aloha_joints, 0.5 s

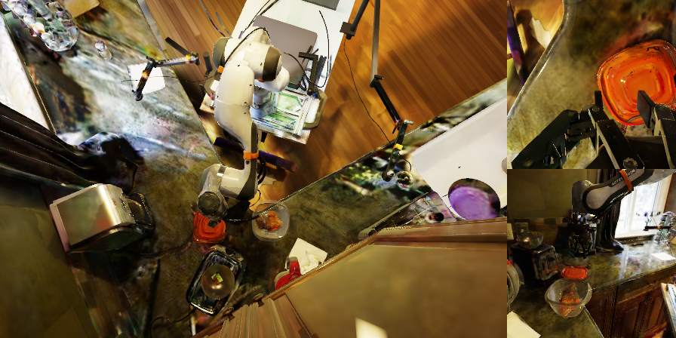R joints -6 10 11 -112 -2 123 102, 593 45 146, 0 0 -100, 99 -10 0, 38. Camera 650 207 1396, -21 -8 -97, -34 94 0
[-0.099, 0.168, 0.184, -1.957, -0.037, 2.141, 1.776, 0.45]

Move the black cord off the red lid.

[-0.147, 0.222, 0.114, -1.910, -0.028, 2.144, 1.885, 0.44]
